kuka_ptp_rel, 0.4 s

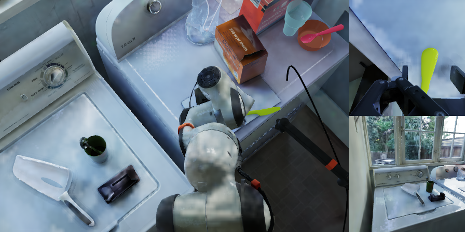R joints -17 36 -29 -110 -11 143 93, 411 -498 25, -24 -32 -92, 81 -59 0, 59. Camera 216 -5 1295, 25 -24 -94, -68 -73 0

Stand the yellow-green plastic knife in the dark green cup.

PTP_REL {A1 -0.35, A2 -0.12, A3 0.34, A4 0.00, A5 0.17, A6 0.01, A7 -0.04}
GRIP(58.9)
